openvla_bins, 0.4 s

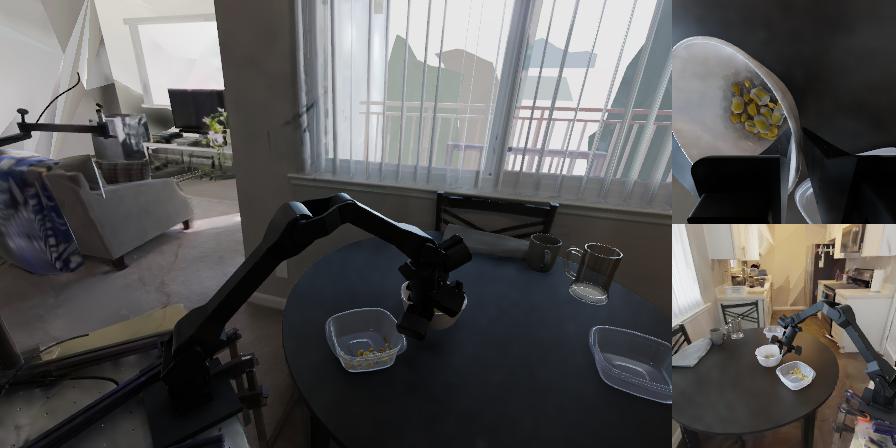R 211 221 827, 20 72 67, -48 66 -57, 6. Camera 617, 0 -91 -41

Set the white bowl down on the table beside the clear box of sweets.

128 144 135 127 129 127 0
